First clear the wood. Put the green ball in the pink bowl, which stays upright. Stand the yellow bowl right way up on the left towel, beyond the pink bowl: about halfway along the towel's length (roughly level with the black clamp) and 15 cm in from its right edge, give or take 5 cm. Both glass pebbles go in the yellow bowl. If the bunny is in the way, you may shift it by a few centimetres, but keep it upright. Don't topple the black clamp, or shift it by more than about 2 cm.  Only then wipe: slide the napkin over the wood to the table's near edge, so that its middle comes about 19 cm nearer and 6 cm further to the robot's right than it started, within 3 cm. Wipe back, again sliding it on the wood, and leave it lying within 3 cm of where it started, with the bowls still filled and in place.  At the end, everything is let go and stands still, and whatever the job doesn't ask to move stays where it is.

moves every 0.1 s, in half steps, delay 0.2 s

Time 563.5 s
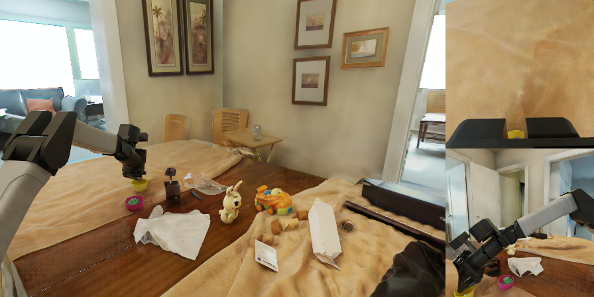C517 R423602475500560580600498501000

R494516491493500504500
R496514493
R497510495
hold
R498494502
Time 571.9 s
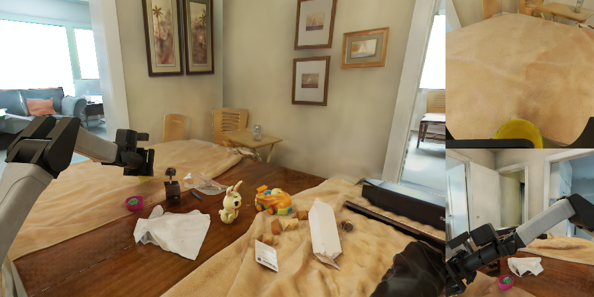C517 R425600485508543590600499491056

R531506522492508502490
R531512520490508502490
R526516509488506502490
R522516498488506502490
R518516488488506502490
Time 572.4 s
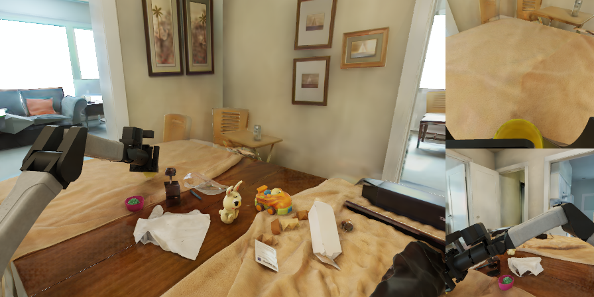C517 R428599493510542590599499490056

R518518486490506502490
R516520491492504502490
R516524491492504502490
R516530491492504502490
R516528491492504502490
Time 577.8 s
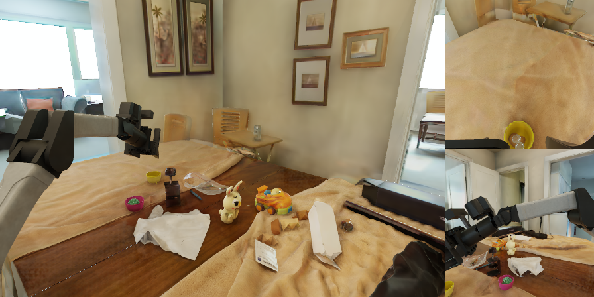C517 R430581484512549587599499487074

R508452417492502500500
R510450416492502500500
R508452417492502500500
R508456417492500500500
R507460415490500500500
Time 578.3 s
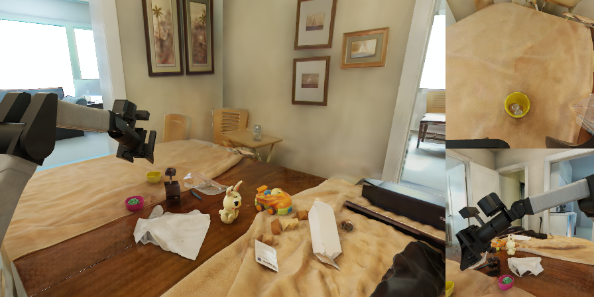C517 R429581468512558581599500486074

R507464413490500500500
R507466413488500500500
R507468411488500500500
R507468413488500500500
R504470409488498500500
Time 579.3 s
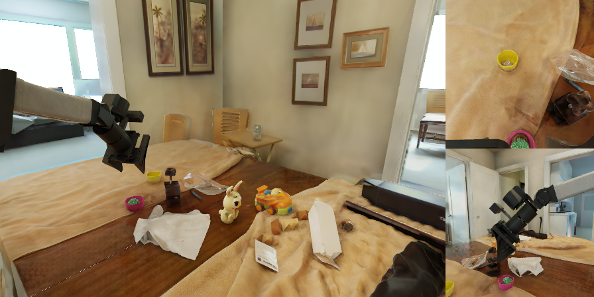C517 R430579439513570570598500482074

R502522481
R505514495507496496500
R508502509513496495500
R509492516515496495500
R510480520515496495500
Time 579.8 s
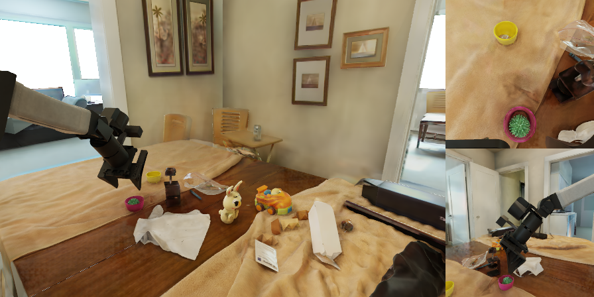C517 R428590431512577563598500482074

R510480520515496495500
R509486516513496495500
R509494513512496498500
R508496511510496498500
R509496513510496498500
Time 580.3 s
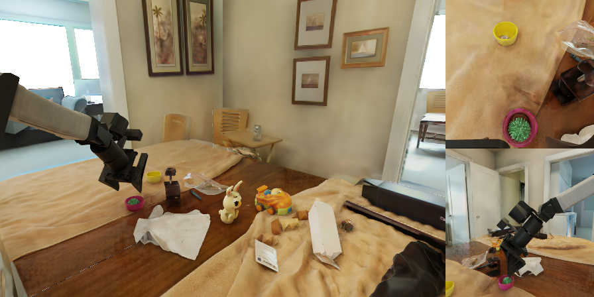C517 R429592432512575565598500482074

R509496513510496498500
R509494513508496498500
R508492511508496498500
R508490511508496498500
R508490511506496499500
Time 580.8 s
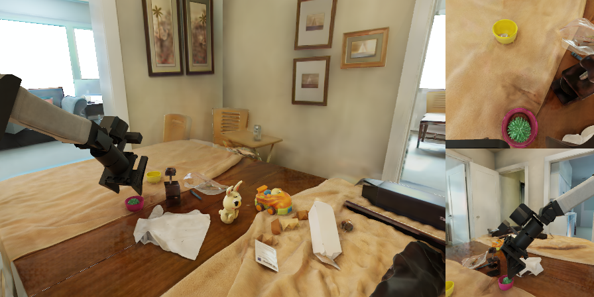C517 R429594432512574566598499482074

R508490509506496499500
R508490509506496499500
R506490509506496499500
R502492508
R497494507
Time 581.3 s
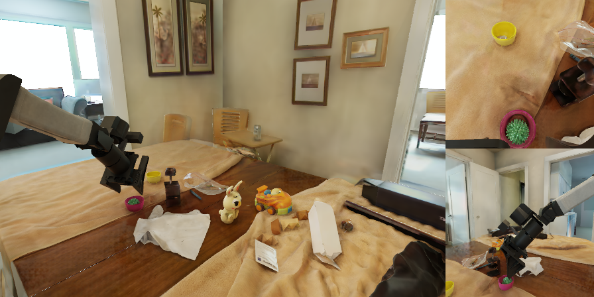C517 R430593433513573567598499482074

R496496503
hold
hold
hold
R501512506
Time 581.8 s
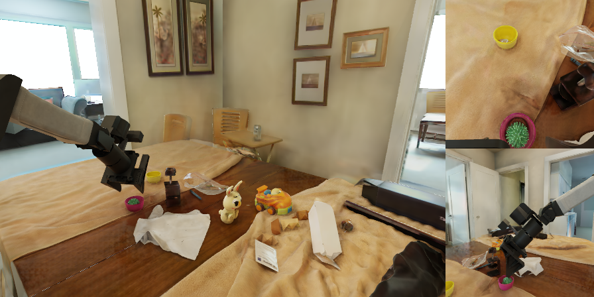C517 R430593434512572569599499484074

R503526514
R502540518
R502552518
R500554512
R500550508
R499546506
R499546506
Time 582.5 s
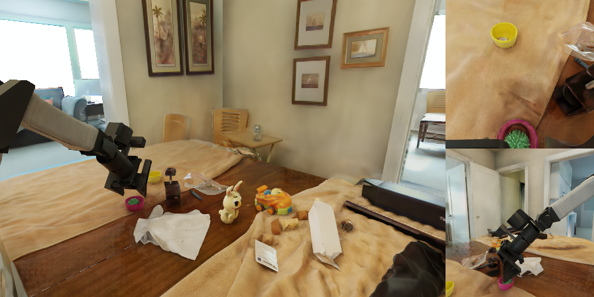C517 R431599437512571569599499484074

R499536504
R498526500
R498516500
R498512500
R498514498
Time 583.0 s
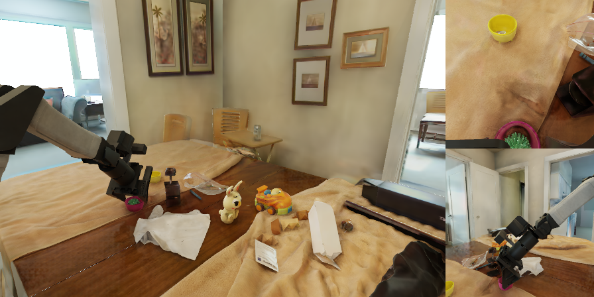C517 R431603437512571569599499484074

R497514496
R495514497496500501460
R497512496496500501460
R497508496498500500460
R499508496498502498460
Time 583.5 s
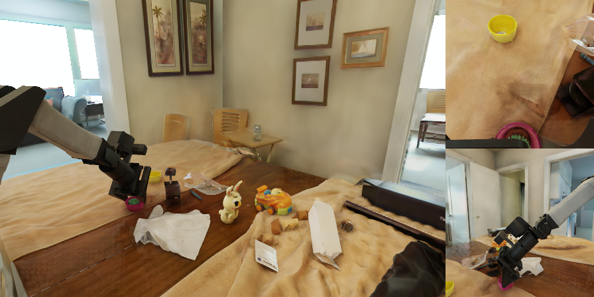C517 R431604438512571570599500484058

R499508496498502498460
R501506496498502498460
R501496496
R501486496
R500478498
R500472502498500500490
R498474511498496500490
R496476521498494500490
R496478531498490498490
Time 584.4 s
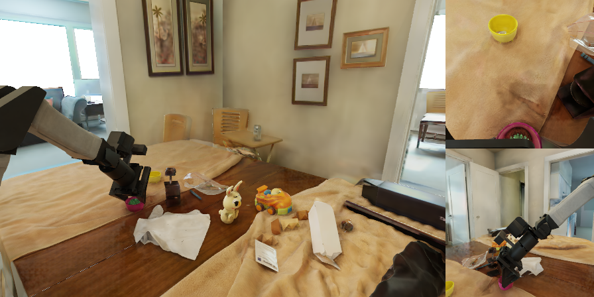C517 R431604438511571570599500484056

R495480536500488498490
R491480535500486500490
R486484533500486500490
R485482525500488502490
R485484517498490502490
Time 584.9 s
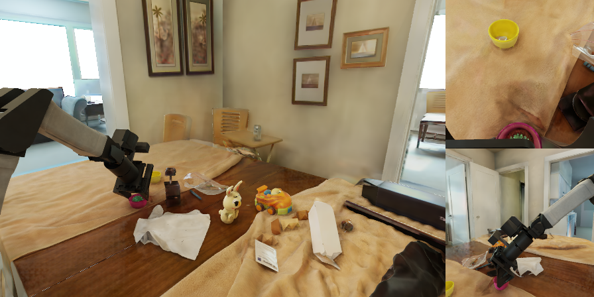C517 R432604443510571569599498487056

R484484509498492502490
R485488509500492502490
R485494509500492502490
R485498509500492502490
R485504509500492502490
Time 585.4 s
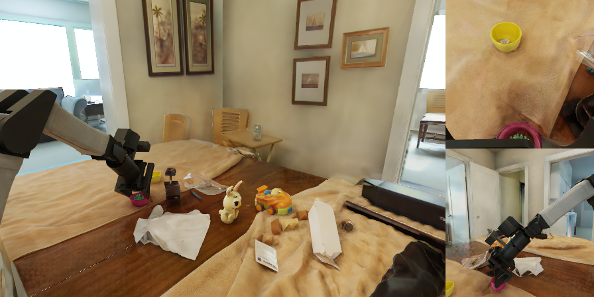C517 R432604445509572569599498489056

R485508509500492502490
R485512509500494502490
R485512507500494502490
R485512509500494502490
R485512507500494502490
R485512507500494502490
R485510507500494502490
R485512507500494502490
R485512505498494502490
R486510503498494502490
R486510501496494503490
R485510499497494505490
R485510499497494505490
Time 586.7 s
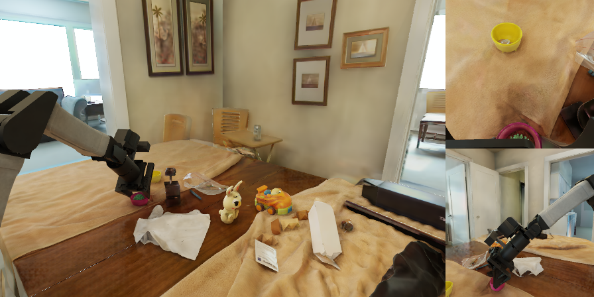C517 R432604446509571570599498489056

R487510498497496505490
R487510498497496505490
R487510498497496505490
R487510498497496505490
R485510499497496505490
R487510498497496505490
R489508498497496505490
R491506498497496505490
R493504497497496505519
R495502497497496505519
R495502497497496505518
R500494498
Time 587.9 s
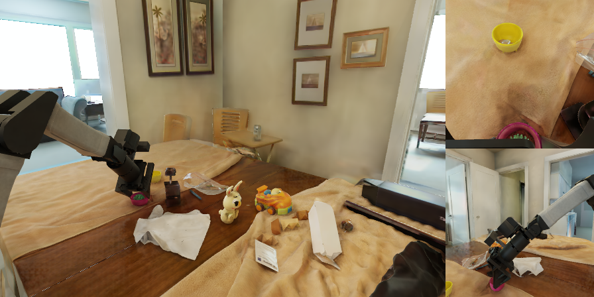C517 R431605446508571570600498490064

R504458499
R506434499
R506418499
R507400503
R509382502505500497500
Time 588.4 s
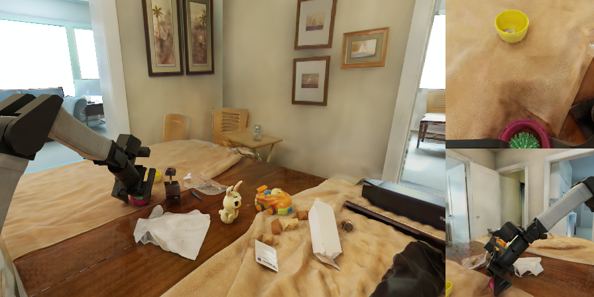C517 R430609445505573568600500492074

R508372498507500496500
R506360489507500496492
R504350481509502496492
R509348472510504498490
R514352467510506498500
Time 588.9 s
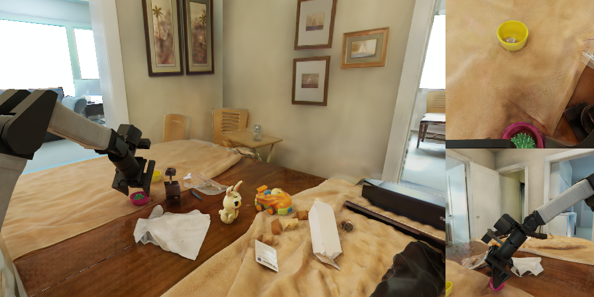C517 R430602446505575566600500493069

R529376449505512497484
R538396435504518497494
R555416418502524498483
R569430405500530498500
R573444398498534498483
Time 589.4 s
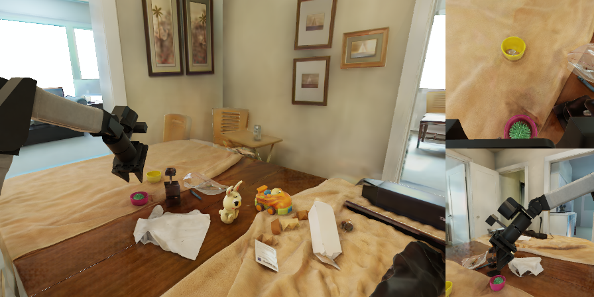C517 R431587441506574567600500492043

R572450402498536500500
R573452406502536498484
R574452410505538497500
R579456415511538494487
R583456426516538491500
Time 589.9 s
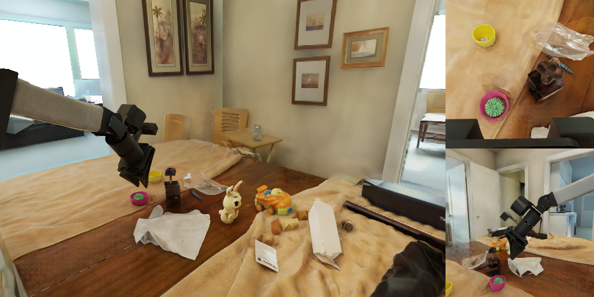C517 R441586428513576564598501479025

R590454439524538487491
R596450450529540482500
R594450459529538482490
R591450466529536480500
R575456479525528483500
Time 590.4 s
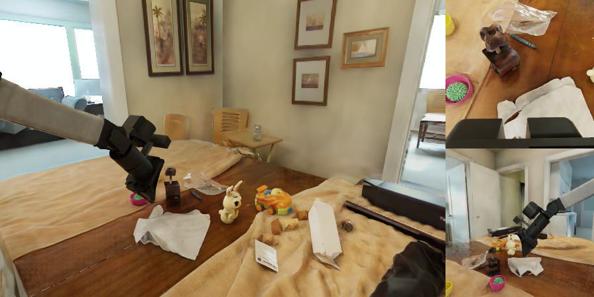C517 R453591412526576560591501460001

R560464486520524486500
R546472493512518489500
R536484497507514493500
R532502496501514496500
R527520493496514501500
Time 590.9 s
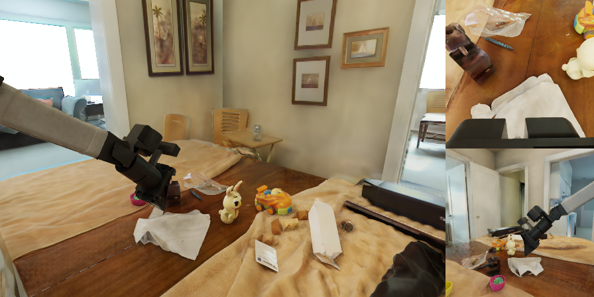C517 R461594409534572561587500451000

R527524491494512501500
R527518493496512501500
R529498494499512496500
R530490496501512496500
R530486498501512496500
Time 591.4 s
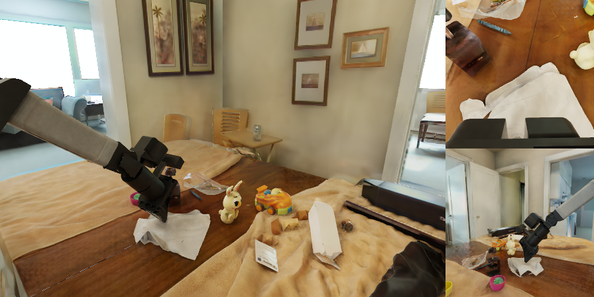C517 R461604408531577556587501451000

R530486496501512496500
R530492496499512496500
R527498495497512496500
R527502493498512498500
R527510491496512499500
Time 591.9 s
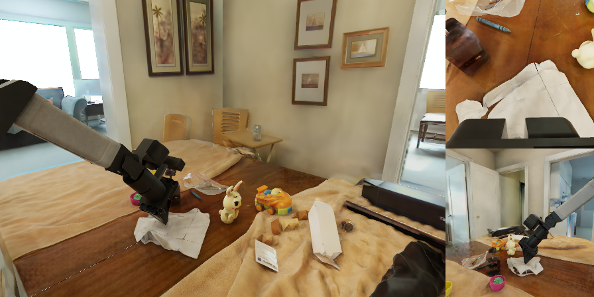C517 R461605409531577555587501451000

R524516487494512499500
R524520487492512502500
R521522484492512502500
R518522480490512502500
R518522476490512502500
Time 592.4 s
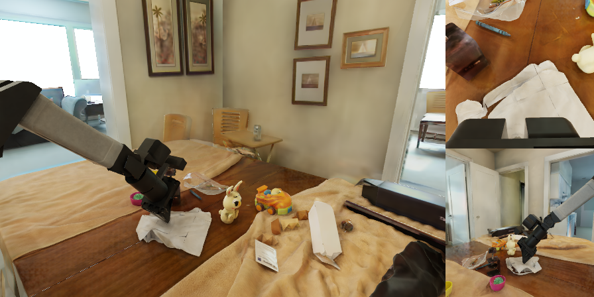C517 R463605411531576556587501451000

R515522475490512502500
R515520475490512502500
R515520475490512502500
R515520475490512502500
R515520475490512502500
R515520475490512502500
R515520475490512502500
R515520475490512502500
R515520475490512502500
R515520473490512502500
R515520473488512502500
R502520467488512502500
R488516462488512502500
R478516453489512504500
R470516443487512505500
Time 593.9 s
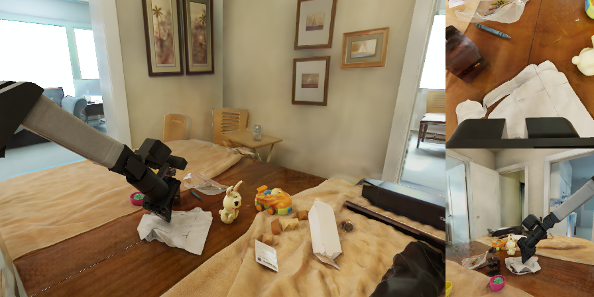C517 R463605411532576557587501450000

R462516432485512507500
R454516422482510510500
R448518413478508511500
R449518410478508513500
R449518408478508513500
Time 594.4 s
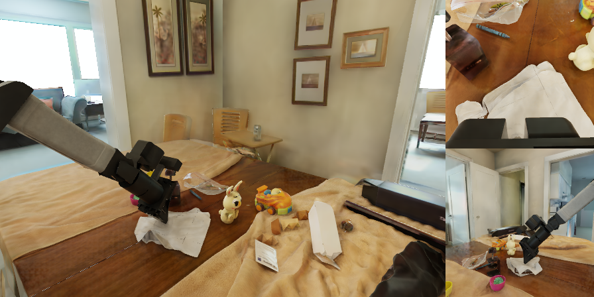C517 R461605409535573559586500449000

R451518406478508513500
R451518406478508513500
R451518408478508511500
R451518408480508510500
R449518406480508510500
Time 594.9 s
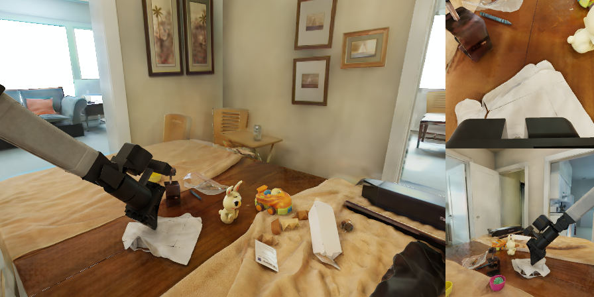C517 R455605401535574558586500449000

R451518406480508510500
R453518407482508510500
R453518409482508510500
R453518409482508510500
R453518409484508509500
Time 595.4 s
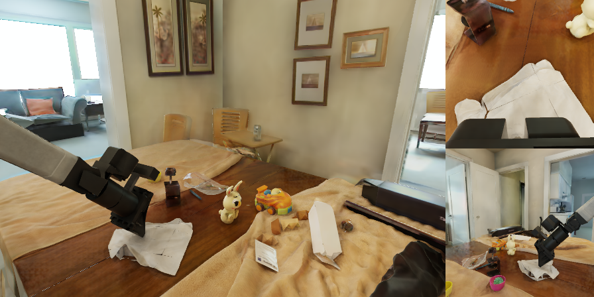C517 R449605393534574558586500449000

R453518409485508507500
R453518409485508507500
R454518413487508507500
R456518415489508504500
R456516413491510504500
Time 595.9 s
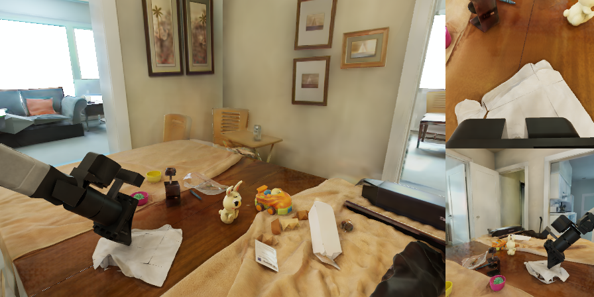C517 R443605384535573559586500449000

R458516414494510501500
R461516418498510500500
R472516432494510501500
R475516438500510498500
R476516444505510495500
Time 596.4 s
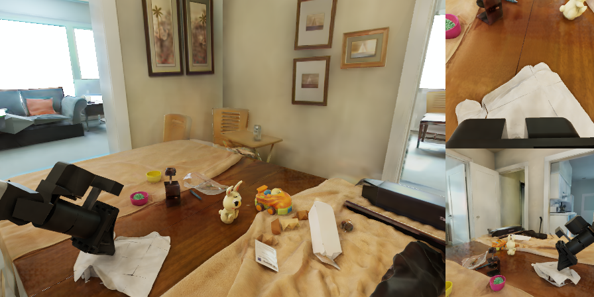C517 R437605376537568563586500449000

R476516442511510492500
R485516454503510495500
R490516461502510498500
R493512463503510495500
R490516459507510495500
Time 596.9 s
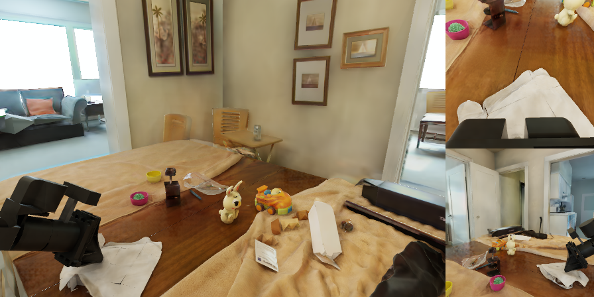C517 R433605371541559570586500449000

R489516457507508495500
R492516459507510495500
R495516464502510498500
R498516470496510501500
R501514475493510504500
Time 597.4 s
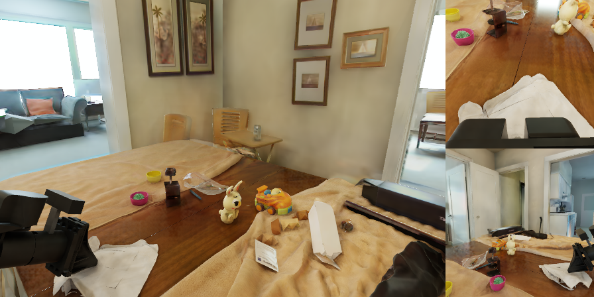C517 R431604368545548575586500449000

R504514477493510504500
R504514477493510504500
R504512477493510504500
R502514479493508504500
R502514481493506504500
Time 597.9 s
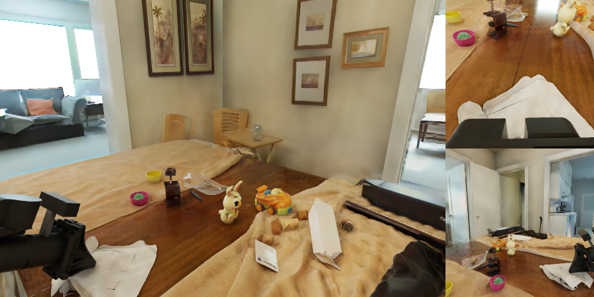C517 R431604367546547576586500449000

R499514486493504504500
R498512488493502504500
R498512490493502504500
R498512490493502504500
R498510490495502503500
